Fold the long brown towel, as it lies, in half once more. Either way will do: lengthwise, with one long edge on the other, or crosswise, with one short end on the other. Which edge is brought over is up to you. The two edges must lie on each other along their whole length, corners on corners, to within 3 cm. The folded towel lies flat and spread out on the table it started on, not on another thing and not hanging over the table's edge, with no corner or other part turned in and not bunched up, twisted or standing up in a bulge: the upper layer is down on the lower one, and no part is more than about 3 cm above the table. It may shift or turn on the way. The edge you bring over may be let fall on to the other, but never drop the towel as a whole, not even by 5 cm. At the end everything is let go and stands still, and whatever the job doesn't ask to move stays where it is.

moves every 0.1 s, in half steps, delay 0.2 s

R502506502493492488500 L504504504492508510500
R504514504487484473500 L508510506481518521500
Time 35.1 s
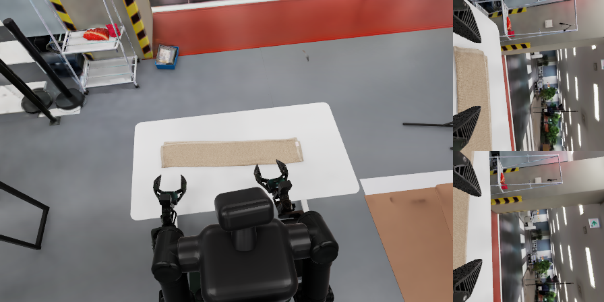C562 R538792395474500597596509526095e567775249 L422804385496507600600508503095e448778240

R512510507487480467492e605494525 L510506510479522525492e400484493
R514512509485480467492e618490537 L509508512479522525492e388480499
R510514510485480467489 L519514513479524527489
R509514512487480469492 L521514515479524525493
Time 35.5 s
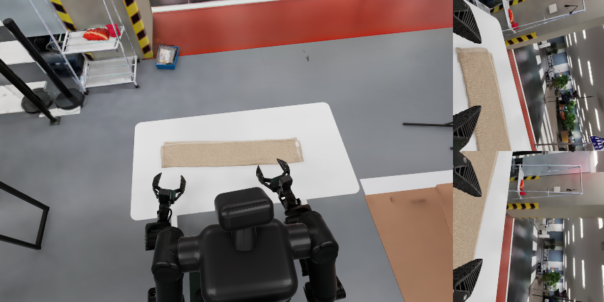C562 R539797396466515593593496535093e578775251 L423806387505520598597521490092e437777240

R513518515487480467492e570490553 L519512519479524525492
R517518517485480467495e569488561 L517510521479522525495
R513520517485480467493 L521512523481522525493
R515520517487480469495 L523514523481524525495
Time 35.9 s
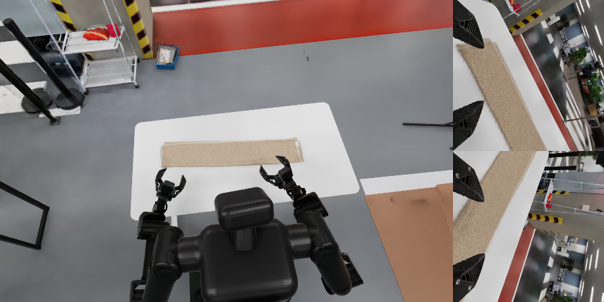C562 R542802398458534584584480550082e594773261 L426811389516538591589535470082e422774244

R513524517485480469492 L523516523479524525492
R515528517485480467494 L521514525479522525494
R515530519485480467492 L523514525481522523492
R517532517485480467495 L523516525481524523495
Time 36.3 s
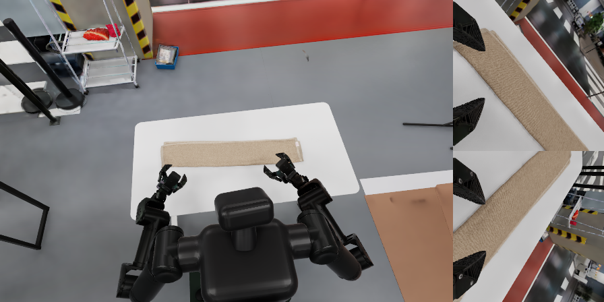C562 R545808400457553573571469564075e605769275 L430815393521555581576543451074e411772255

R517530517485480469493 L521522525479524525493e456476588
R515530517485480469495 L519520527479522527495
R517532519483480467492 L519518525479522527492
R515530519483478467494 L521518523479522525494
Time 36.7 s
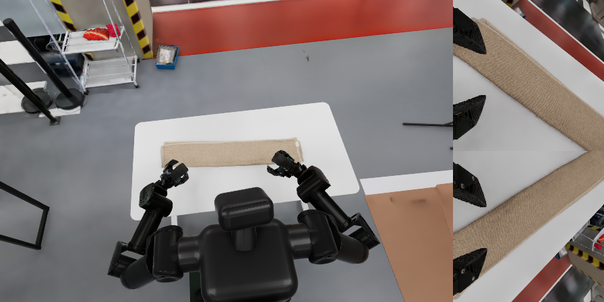C562 R549815403461570560553463576067e613764291 L434820397522570567559546433067e402768271

R515528519485480467492 L517516523479522525492
R517528517485480467495 L515516523479522525495
R513526513485480469493 L513514523479522525493
R513520515487482471495 L511512521481520523495
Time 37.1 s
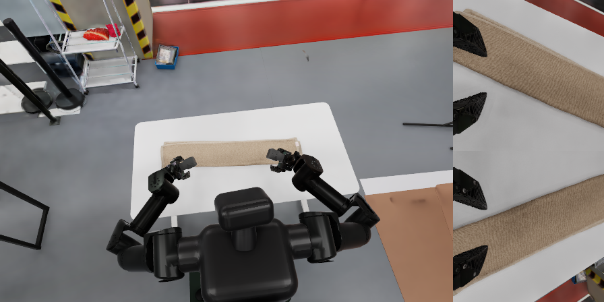C562 R552821405471584546533463587059e614757307 L437824400518584552539542418059e400764288

R508514510491488480500 L509506516489514516500
R508512508491490482494 L507506512489512514494
R508512504491488482495 L508510506487514515495
R508512508491488480500 L510506510487514515500
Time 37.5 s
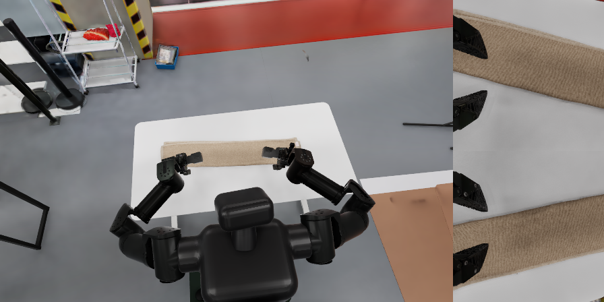C562 R555825407482592536517467593054e612753318 L439827403511591540523537410053e401760301

R504508506495492486500 L506504508492508510500
R502508506491488484500 L506504510489512514500
R508512502487484475500 L506508506483518519500
R504508506491488480500 L506504508487514515500
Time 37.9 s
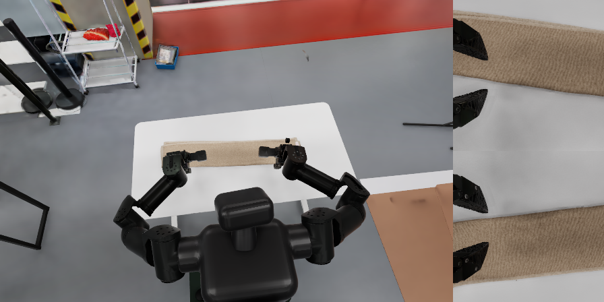C562 R556827408491595529506471596050e609751325 L440828404505595531512530406049e404758308

R500504504496496492500 L500498508496504508500
hold
hold
hold
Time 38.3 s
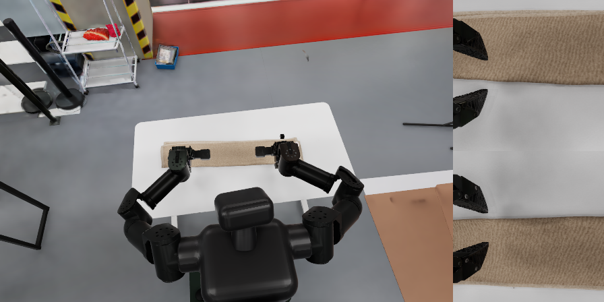C562 R557829408499597524497476597050e606749330 L440829405499597525503525403049e406756314

hold
R498510498500500500489 L498508502500502500489
R496516498500500500489 L496516502500502500489
R496520496500500500491 L494518502500500500491
R498520496 L496516500
